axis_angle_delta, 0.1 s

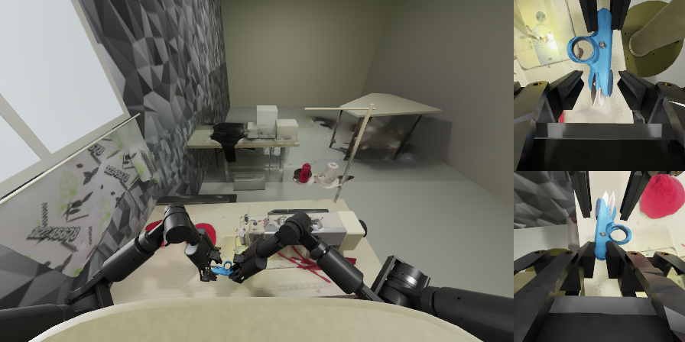R 403 89 130, 5 53 -85, 99 -10 -1, 14. L 418 161 120, -4 -21 -98, -99 17 0, 50. Base. Camera 112 -1 844, 80 0 -61, 0 -100 0

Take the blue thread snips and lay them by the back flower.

right position: 0.0 0.0 0.0; gripper: 1.0
left position: -0.1 0.0 -0.2; rotation: 0.48 0.09 -0.87 0.1; gripper: 4.4
base: 0.0 0.0 0.0
